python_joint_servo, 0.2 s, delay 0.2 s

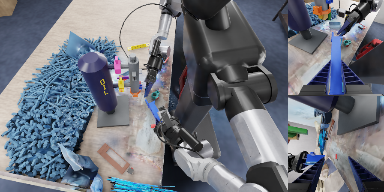R joints -27 -68 78 -116 -50 -12 -30, 242 -36 90, 39 84 -38, 11 -46 -88, 72. L joints 4 96 -50 -137 28 -10 76, 185 132 147, 31 -79 -52, -90 -42 11, 28. Camera 278 469 887, -3 -53 -85, -100 5 0
right.servo_j([-0.480, -1.188, 1.354, -2.030, -0.867, -0.213, -0.519])
right.gripper.move(0.072)
left.servo_j([0.066, 1.677, -0.879, -2.397, 0.496, -0.166, 1.319])
left.gripper.move(0.028)

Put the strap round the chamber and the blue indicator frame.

right.servo_j([-0.662, -1.209, 1.554, -1.934, -0.709, -0.384, -0.415])
left.servo_j([0.249, 1.879, -0.815, -2.427, 0.548, -0.434, 1.529])
left.gripper.move(0.000)
